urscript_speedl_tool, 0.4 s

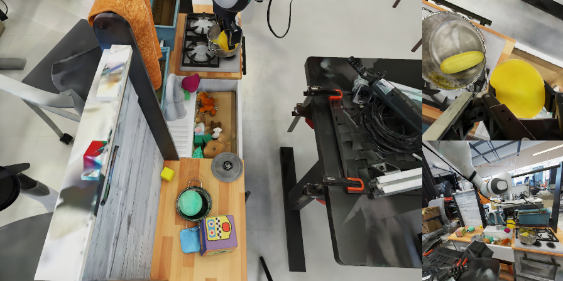R 51 611 658, 9 100 3, 36 0 -93, 56. Camera 775, 0 89 45, 100 0 0

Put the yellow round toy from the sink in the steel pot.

speedl(in_tool([0.086, -0.168, 0.011, -0.05, 0.05, -0.30]), a=5)
rq_move(208)
